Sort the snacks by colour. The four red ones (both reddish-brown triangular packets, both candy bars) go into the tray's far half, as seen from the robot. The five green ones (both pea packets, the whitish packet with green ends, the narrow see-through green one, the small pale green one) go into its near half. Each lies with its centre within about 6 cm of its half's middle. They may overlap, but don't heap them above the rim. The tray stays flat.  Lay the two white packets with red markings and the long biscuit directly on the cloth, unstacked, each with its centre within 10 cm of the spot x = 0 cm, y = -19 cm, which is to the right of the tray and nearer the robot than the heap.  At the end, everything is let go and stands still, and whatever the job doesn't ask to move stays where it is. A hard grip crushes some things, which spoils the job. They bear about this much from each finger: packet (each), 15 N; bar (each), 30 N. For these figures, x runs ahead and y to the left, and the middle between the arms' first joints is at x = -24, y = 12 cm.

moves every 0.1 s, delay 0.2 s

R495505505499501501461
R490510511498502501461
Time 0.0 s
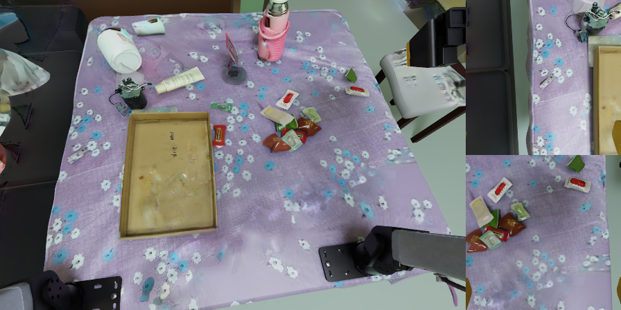C565 R580560324497588547600498510093 L405559302497587550599498511093

R478524526495507503480
R469535540492512505500
R462546550488519506500
R461551555487526507500
R462553554486531507500
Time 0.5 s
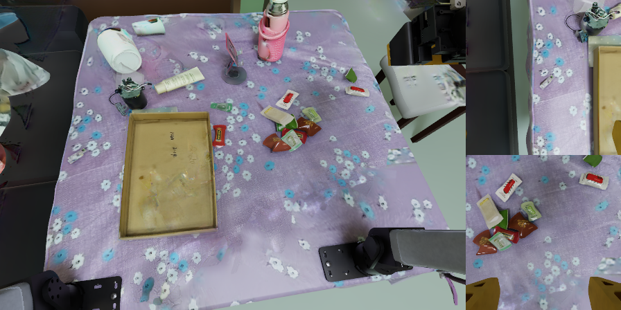C565 R570570332495593537600503507055 L405559302497587550599498511093

R463549554488534506500
R465548552491535506500
R465552548491535505500
R469559540489533503500
R472564536487532502500
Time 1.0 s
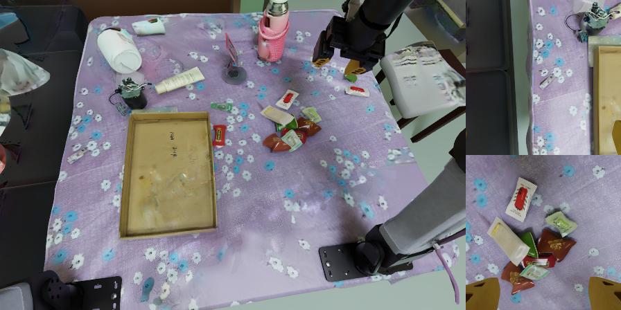C565 R553596351498599515596506472055 L405559302497587549599498511093

R481561525487527500500
R487555515488522499500
R493537506492515499500
R495523502495510500500
R495509501498506500500
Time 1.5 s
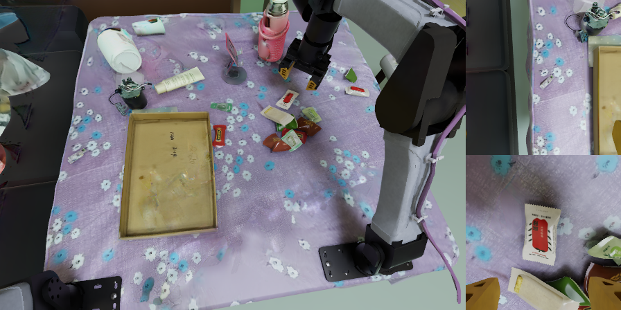C565 R546621362502600499584498445055 L405559302497587549599498511093

R495504500499504500500
R496504499498503500500
R496504498
R497504498
R497504498
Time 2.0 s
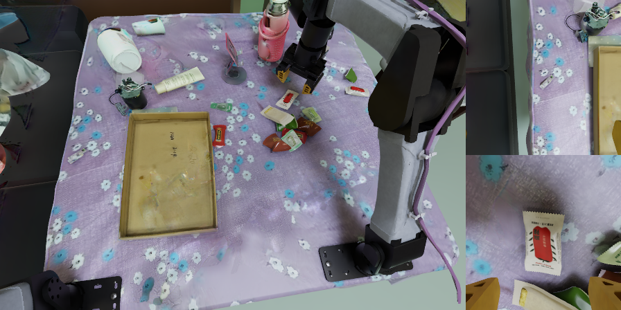C565 R546622363502600499581498442055 L405559302497587549599498511093

R498504497
R499502496
R500501496
R500500497
R500500496
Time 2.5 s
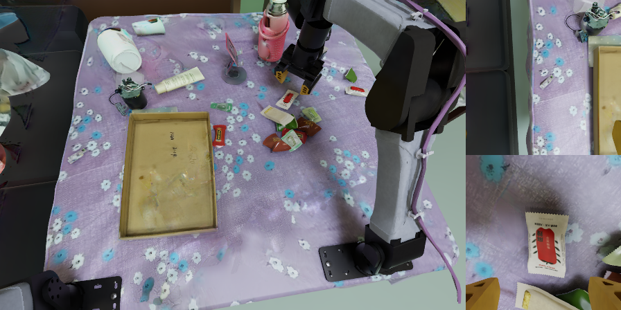C565 R545623363502600499580498441055 L405559302497587549599498511093

R501500496
R501500496
R501500497
R501500498
hold
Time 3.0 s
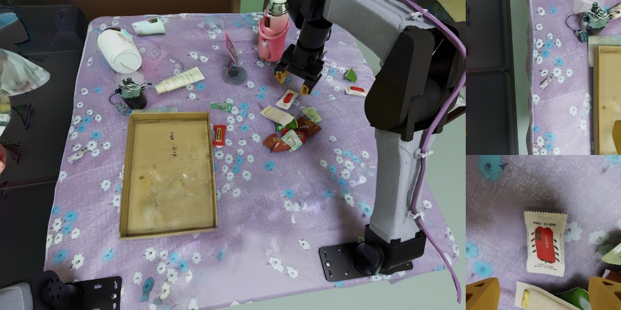C565 R545623363502600498580497440055 L405559302497587549599498511093

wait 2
R500506500
R500513500
R500525500
R500536501
R499537504
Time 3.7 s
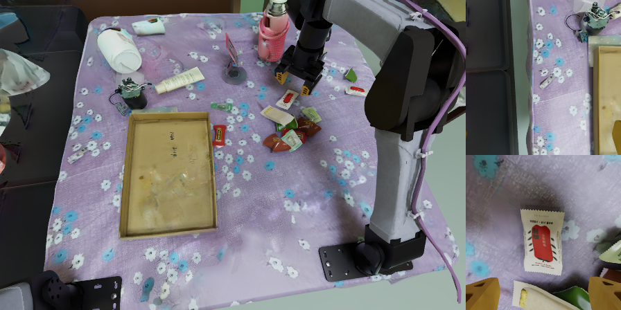C565 R545625361503600496580495441055 L405559302497587549599498511093

R498533508504500501500
R497524510505500502500
R497518510505500502500
R497512509505500501495
R498509507504500501495
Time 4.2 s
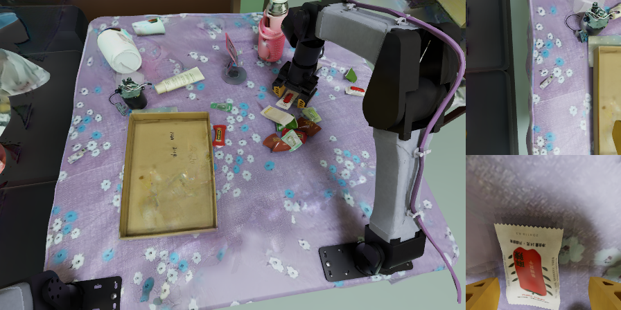C565 R546635360503600494580494441055 L405559302497587549599498511093

R499508505503500501495
R499507504502500501495
R499507504502500501495
R499507503502500501495
R499506503501500501495
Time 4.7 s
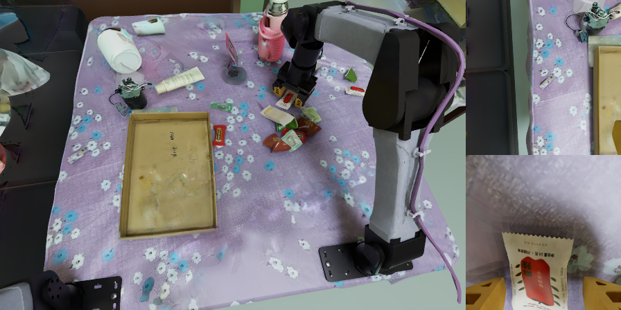C565 R545636361502600496580496441045 L405559302497587549599498511093

R500505502501500500495
R500504501501500500495
R501504500500500500495
R501504499499500499495
R502504498499500499495
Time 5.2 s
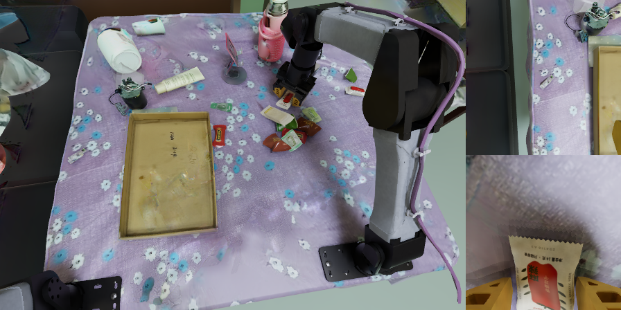C565 R545636362501600498580498440036 L405559302497587549599498511093

R502504498499500499495
R503504499499500499495
R503504498499500499495
R503504498499500498495
R503504498499500498509
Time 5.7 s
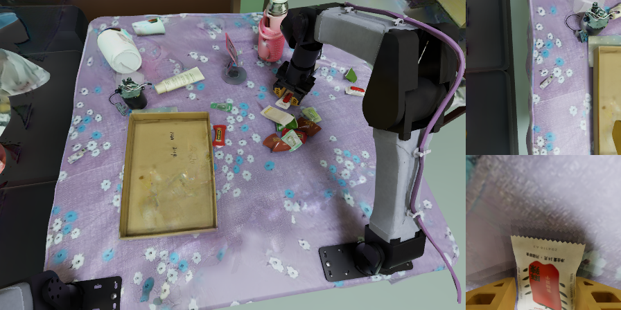C565 R544636362500600498580499440033 L405559302497587549599498511093

R503504498
R503504498
R503504498
R503504498
R503504498
R503504498
R503504498
R503504498
R503504498
R503504498
R503504498
R503504498
R503499499500500499500
R502494500
R502479503505500500500
R500465507510500502500
R500457508511500502500
R499449510512500502500
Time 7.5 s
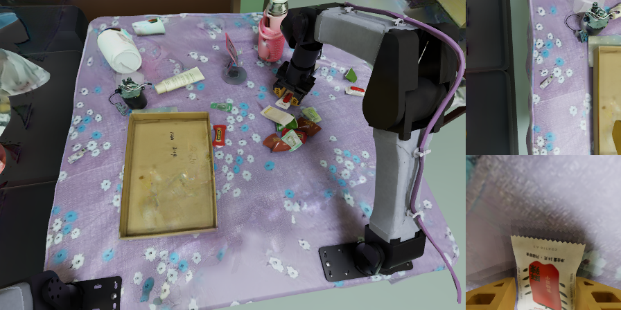C565 R544636362500600499580499440033 L405559302497587549599498511093

R499451511512500502500
R500456510511500502500
R500462509509500501500
R500467508508500501500
R500468508508500501500
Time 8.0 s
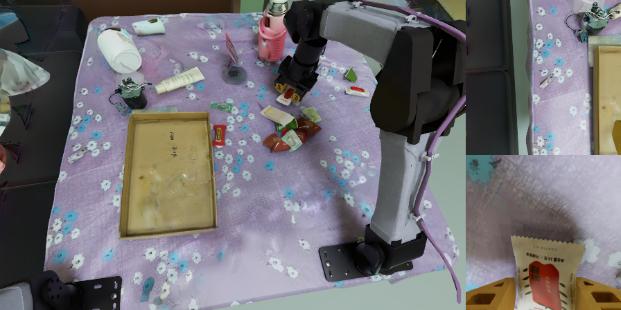C565 R544632363499600503580503441033 L405559302497587549599498511093

R500468508508500501500
R500470507507500501500
R500476506506500500500
R501486504503500500500
R502497500
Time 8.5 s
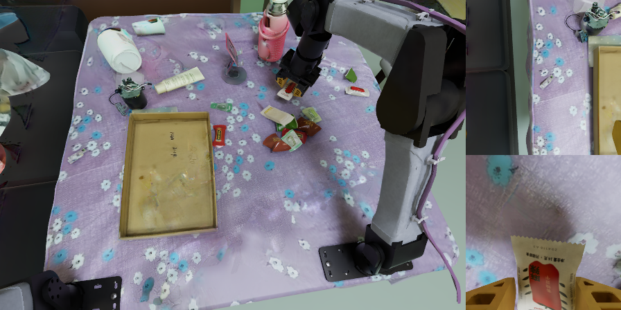C565 R544625365497600510580508441033 L405559302497587549599498511093

R502503497
R502504497
R502503497
R501503498
R500503499
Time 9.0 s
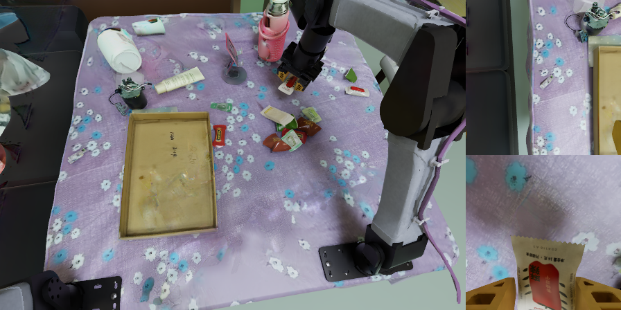C565 R544623365497599511580508441033 L405559302497587549599498511093

R500503500
R500503500
R500503500
R500503500
R500503500
R500503500
R502503490498499499500
R504503481497498499500
R509503455496493498500
R513498435497489498500
R514488425501483499500
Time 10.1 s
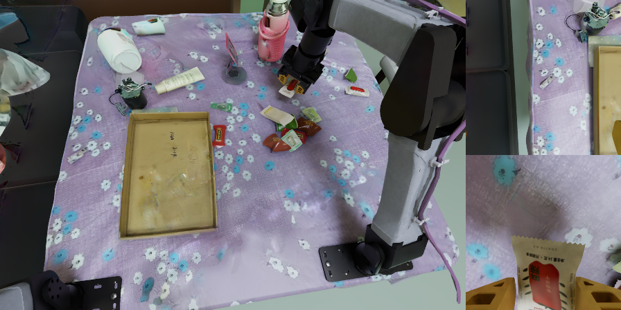C565 R546626359499600504581503441033 L405559302497587549599498511093

R511483427504479500500
R511488427504477500500
R512495425502476500500
R512508429501478500500
R511518435500481500500
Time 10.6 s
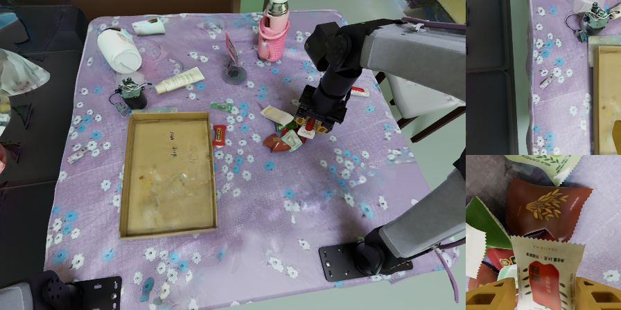C565 R553622324502600498592497460033 L405559302497587549599498511093

R506530460501486501500
R502538482502490501500
R498533501504494502500
R496527507505496502500
R496520506504497502500
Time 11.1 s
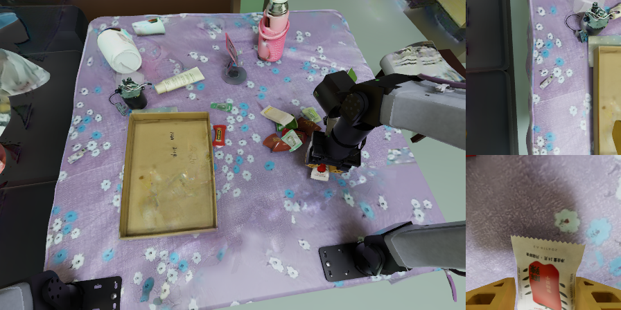C565 R557631305503600494597495475033 L405559302497587549599498511093

R497516503503498502500
R498513501502498501500
R498513499
R499512498501498501523
R499511496500498500523
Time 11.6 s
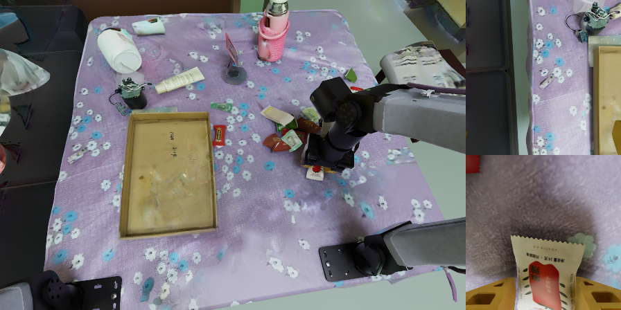C565 R556634307502600498597497475033 L405559302497587549599498511093

R500509496500498500513
R499508497
R500508497
R500508497
R500507497
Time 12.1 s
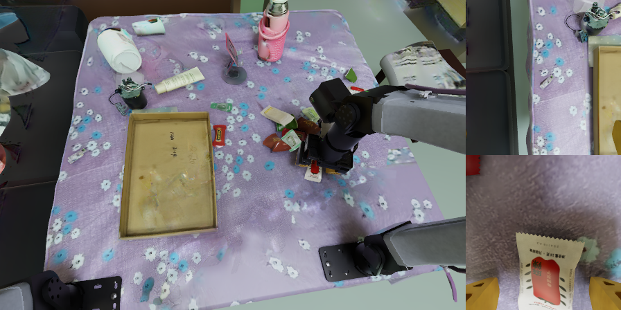C565 R556635307502600498597498476056 L405559302497587549599498511093

R500505498
R499503499
R499503498
R500503498
R500503498
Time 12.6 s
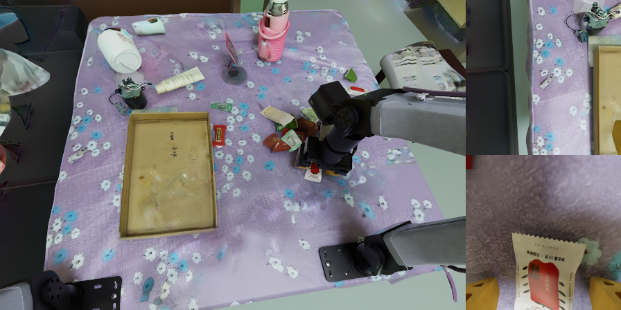C565 R556636307502600498597497477056 L405559302497587549599498511093

R500503497
R500503497
R500503497
R500503497
R500503498
R500503497
R500503498
R500497497
R500492497
R499476500500498500500
R497460502500497501500
R488450519500487501506
R479448534500477501506
R470464547498462500500
R466484552495451497500
R465497553494446496500
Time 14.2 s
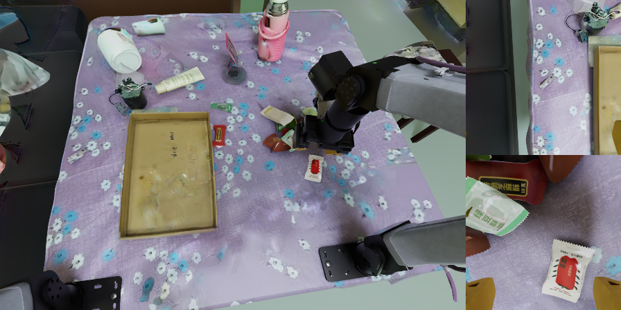C565 R549622320500600504600500496061 L405559302497587549599498511093

R465497555495444497500
R470497548497452498500
R476498539497460498500
R487502520495473498500
R494505508495482498500
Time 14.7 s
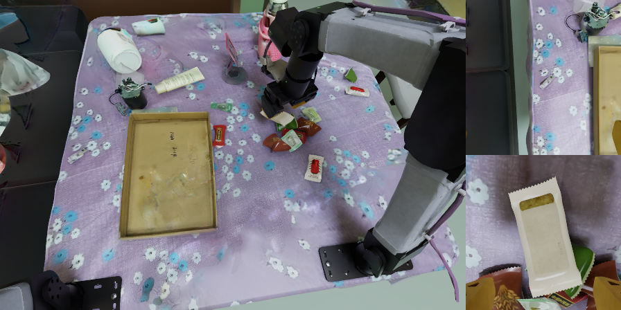C565 R534623346500600504584497554061 L405559302497587549599498511093

R500503497495490498500
R501499495495494499500
R501496496497497499500
R501495496497499499500
R501496496497499499500
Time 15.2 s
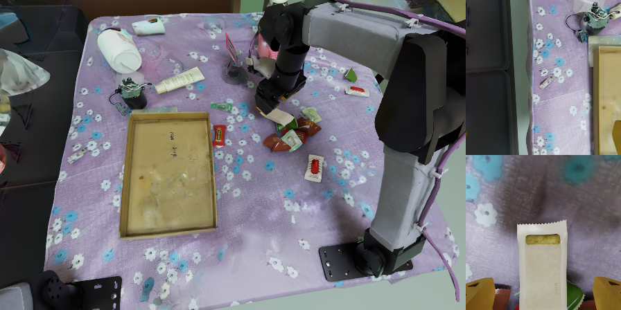C565 R532626349501600502575498566061 L405559302497587549599498511093

R501496496497500499500
R500497497
R500499497
R500500497
hold
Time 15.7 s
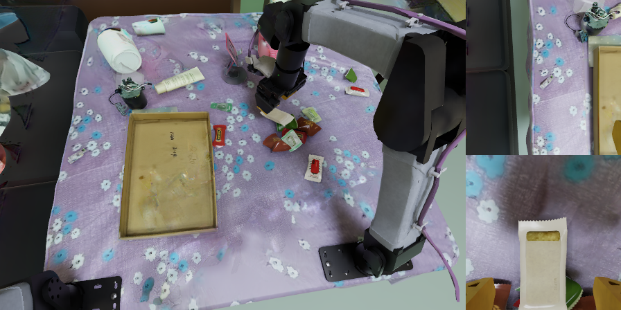C565 R532625348502600500574498567061 L405559302497587549599498511093

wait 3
R499505501
R499510501
R500520501
R500530501
R500533502
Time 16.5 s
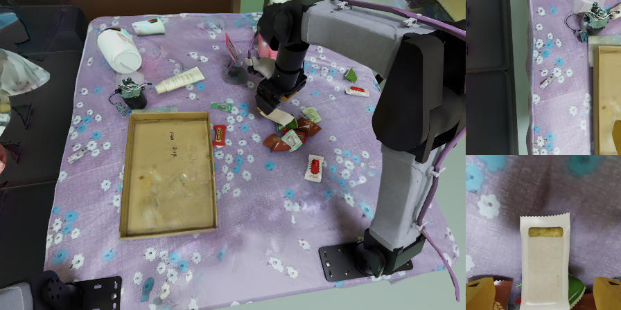C565 R532626347503600499574499567061 L405559302497587549599498511093

R499532504
R497523506503500502500
R497516506503500502500
R498511506503500502495
R499509504503500502495
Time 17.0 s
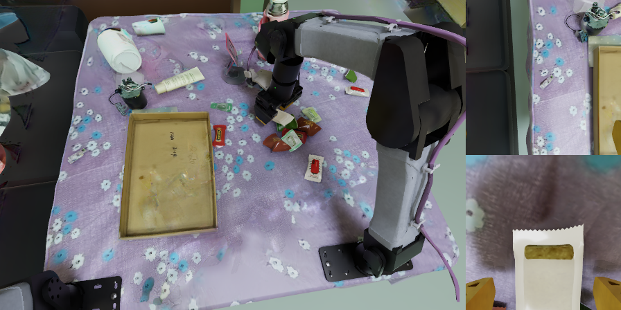C565 R533634347504600497574499567061 L405559302497587549599498511093

R499509503502500502495
R500508502502500501495
R500506503502500501495
R500506502502500501495
R500505502501500501495
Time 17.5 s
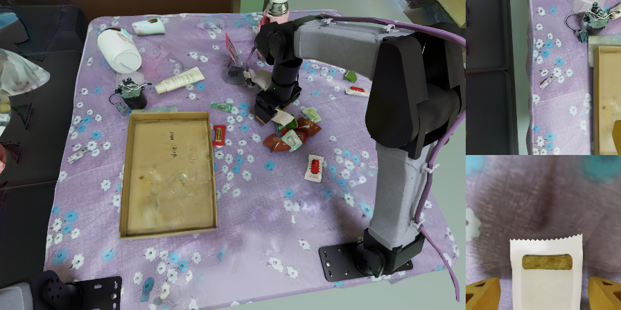C565 R532635347503600498574499567052 L405559302497587549599498511093

R500502502501500501495
R500501502501500501495
R500501501501500500495
R500501500500500500495
R500501500500500500495
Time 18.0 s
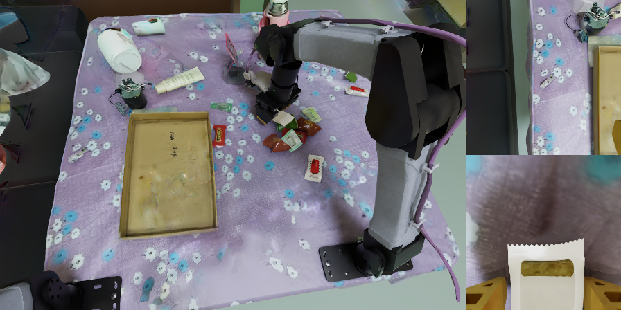C565 R532636347503600499574499567043 L405559302497587549599498511093

R501501499500500500495
R500501499500500500495
R500501499500500500495
R501501499500500500509
R500497500
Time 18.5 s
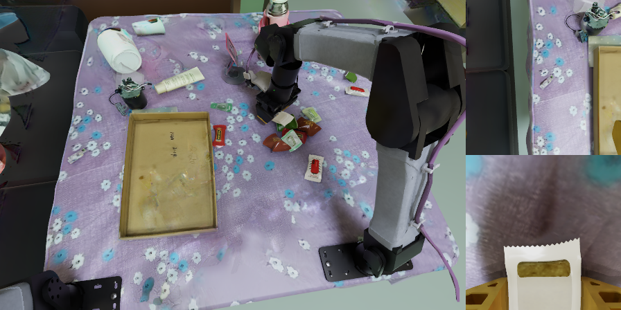C565 R532636347503600499574499567040 L405559302497587549599498511093

R500492501501500501500
R498478504506500503500
R497464507510500504500
R496456508511500505500
R495450511512500506500
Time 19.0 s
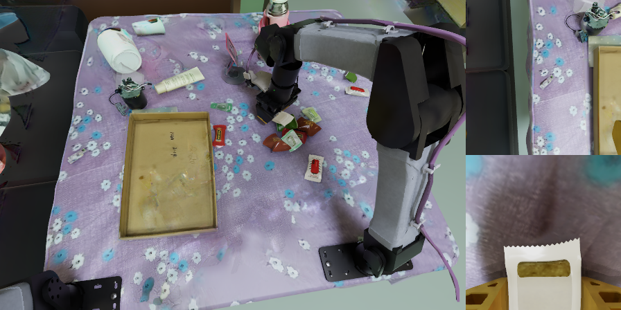C565 R532636347502600501574498567040 L405559302497587549599498511093

R495457510510500505500
R496467508508500503500
R497475506506500502500
R498476506505500502500
R498476506505500503500
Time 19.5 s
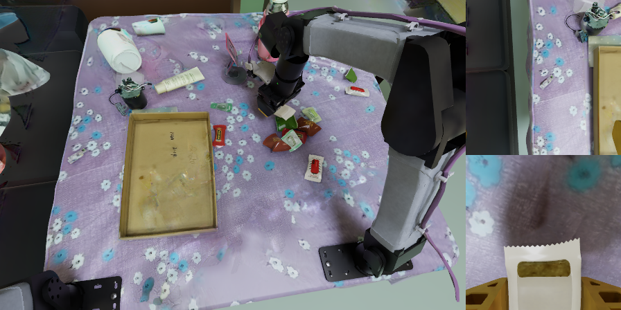C565 R531629349499600507574496567040 L405559302497587549599498511093

R497476506505500503500
R497477505505500502500
R497481505504500502500
R499489502
R501498498
R502503496
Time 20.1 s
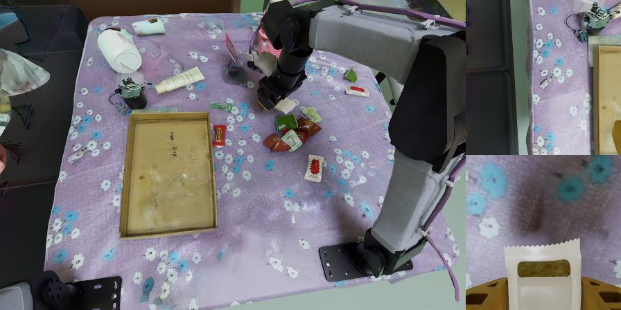C565 R530623351496599513574494566040 L405559302497587549599498511093

R502504496
R501503497
R501503498
R500503499
R500503500
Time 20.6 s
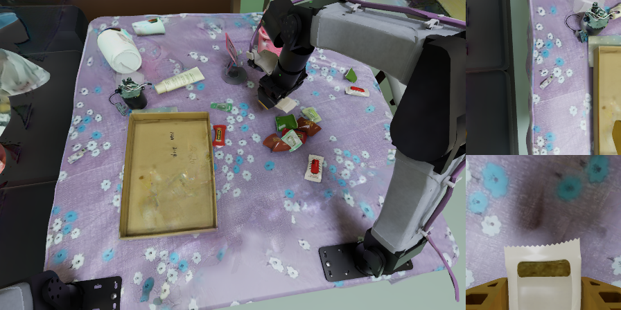C565 R531623350496599512574495567040 L405559302497587549599498511093

R500503499
R500503500
R500503500
R505503494499502500500
R510502488499503500500
R524502470498510500500
R536498459498518501500
R546492452499528502500
R549490453501536503500
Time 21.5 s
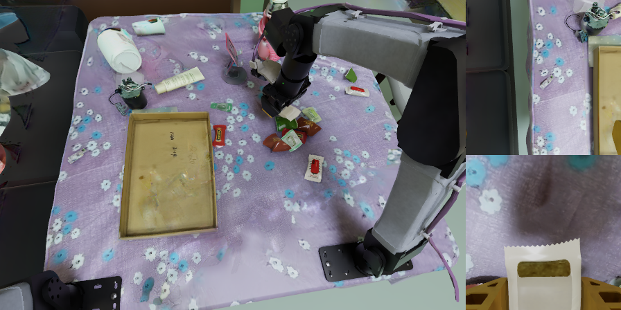C565 R537625340500600505577497563040 L405559302497587549599498511093

R551494450500541503500
R550498448499544502500
R550501446498544501500
R550503444497543500500
R544514448497537500500
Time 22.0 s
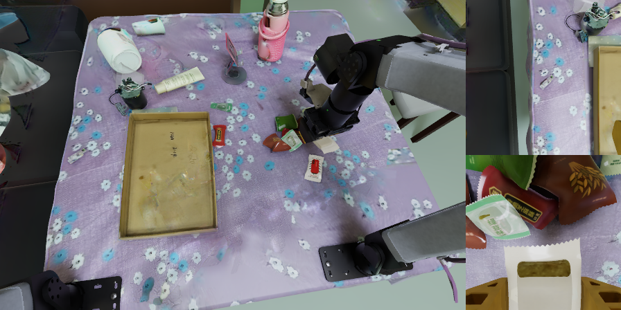C565 R558622318501600502598498522040 L405559302497587549599498511093

R539524451496531500500
R523534467496520500500
R511537486498512500500
R502529502502506500500
R500524508504505500500
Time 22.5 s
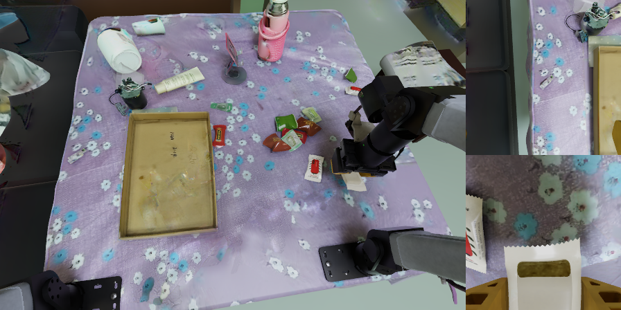C565 R572629299502600495599497488040 L405559302497587549599498511093

R501518506503504500500
R501515504502504500500
R501513502501503500500
R501512501500503500500
R501511499500503500523
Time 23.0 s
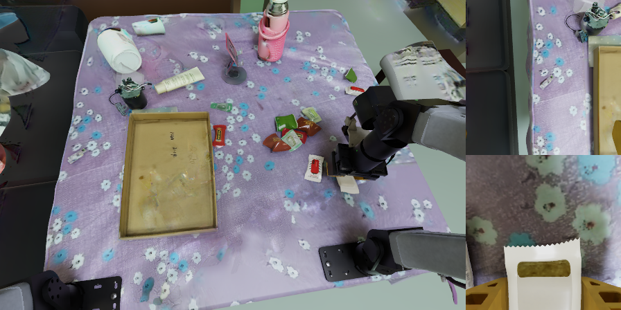C565 R572634302502600499599498487040 L405559302497587549599498511093

R501510499500503500523
R501509498500503500513
R501509498499503500500
R501508498499503500500
R501507498499503500500
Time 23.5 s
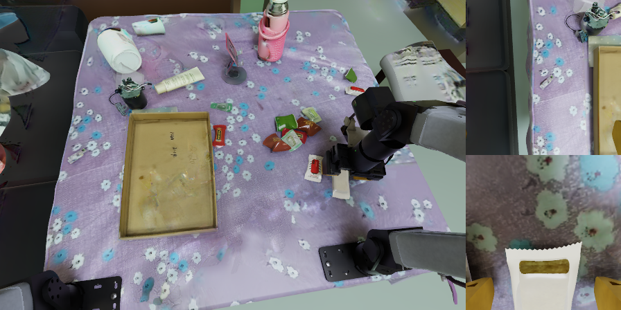C565 R572635302502600499599498487063 L405559302497587549599498511093

R501504499
R501502500
hold
hold
hold
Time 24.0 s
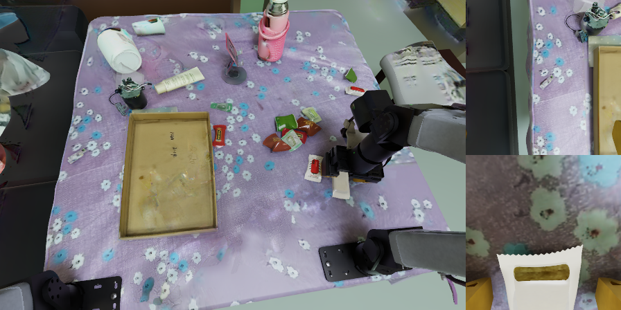C565 R572636302502600498599498484063 L405559302497587549599498511093

hold
R500495500
R500490500
R501475502
R502459504
R508450522500499500530
R515450536500498500530
R523466550498496500516
R526484555495493500500
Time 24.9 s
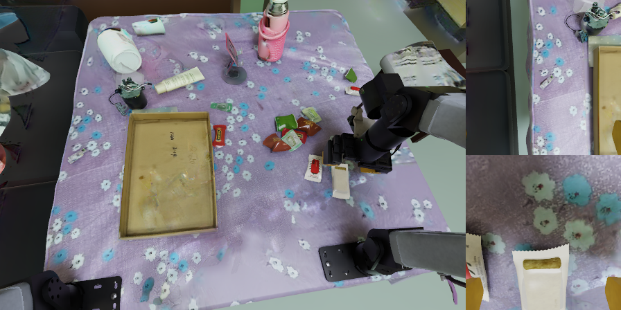C565 R575625311502600503598499480092 L405559302497587549599498511093

R527493559494491500500
R527493564496490500500
R527491567497490500500
R527491566497490500500
R526493562496491500500
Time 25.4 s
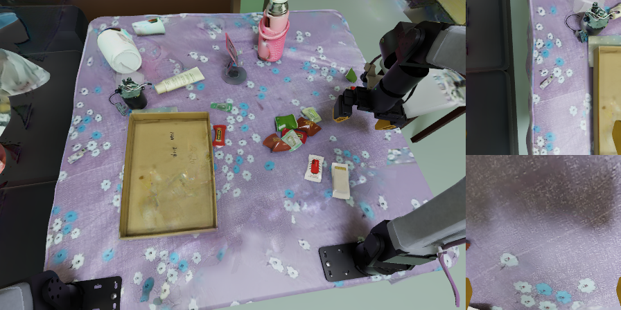C565 R587623341502600501598498482092 L405559302497587549599498511093

R525495559495491500500
R520498546497492500500
R516501535499493499500
R508504513498494500500
R504505506498494500500
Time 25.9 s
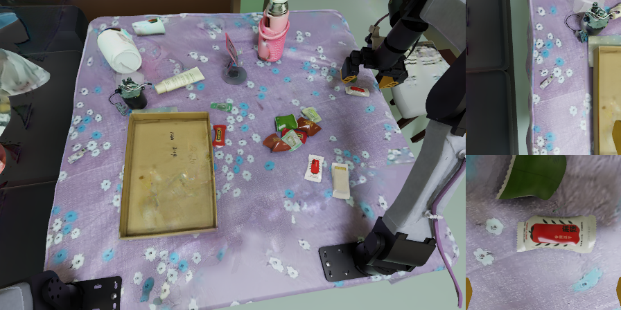C565 R598624370503600506599498487092 L405559302497587549599498511093

R500503499497495500500
R499500499498496500500
R499497499498496500500
R499496498499496500500
R499496498499496500500
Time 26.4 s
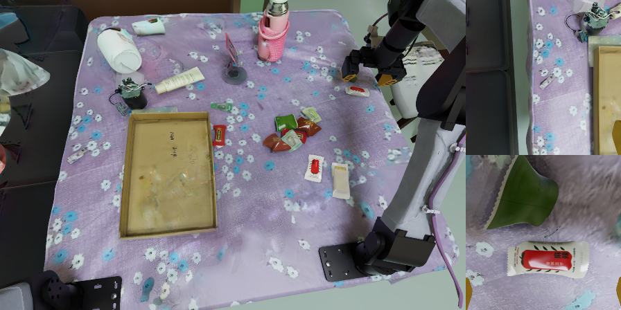C565 R599626372503600506599498488092 L405559302497587549599498511093

R499497498498496500500
R499496498498497500500
R499497498
R499500496
R499502497
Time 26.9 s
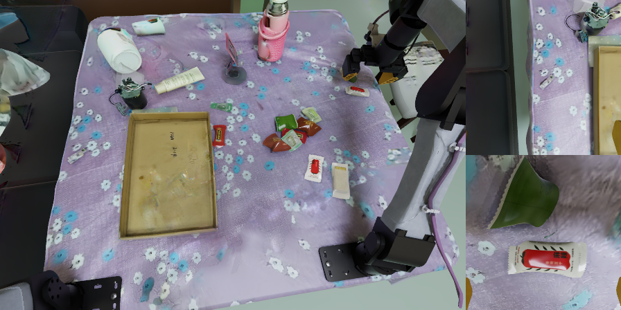C565 R599624372503600506600498491092 L405559302497587549599498511093

R499502498
hold
hold
hold
R500506500499501500500
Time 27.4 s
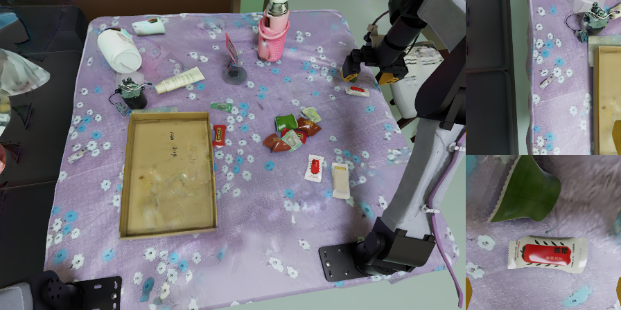C565 R599625371503600504600498492092 L405559302497587549599498511093

R500512499497501500500
R500522499495503501500
R501529498494504501500
R501527499496504501500
R502522499499504500500
R502514501501504500500
R503512503502503500500
